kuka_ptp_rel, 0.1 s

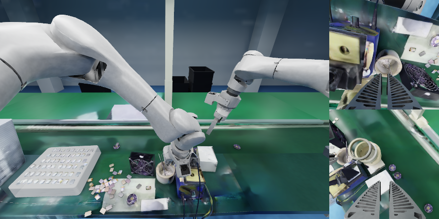R joints 26 -48 -95 -84 43 -65 54, 470 -220 218, 15 22 -96, 82 -57 0, 23. L joints -42 5 130 -117 0 35 -58, 336 -2 121, 43 14 -89, -23 97 4, 14. Base. Camera -123 27 652, 89 0 -46, 0 -100 0

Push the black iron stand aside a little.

L: PTP_REL {A1 -0.06, A2 1.79, A3 -0.75, A4 2.91, A5 -0.78, A6 -7.45, A7 0.25}
L: GRIP(15.3)
